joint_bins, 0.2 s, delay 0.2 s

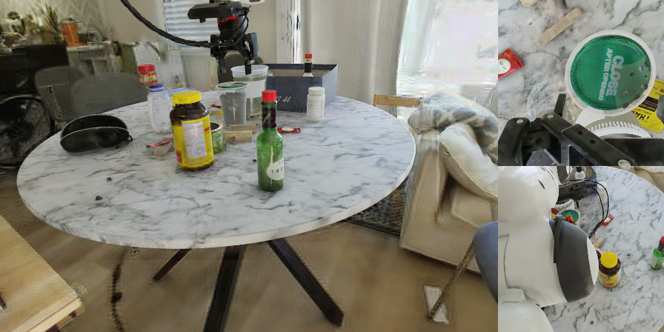R joints -6 43 -3 -75 2 119 -11, 738 -99 149, 1 0 -100, -3 100 0, 88. Camera 85 -659 280, 70 56 -44, 61 -79 -5

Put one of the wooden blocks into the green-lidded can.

128 128 128 128 128 128 128 255
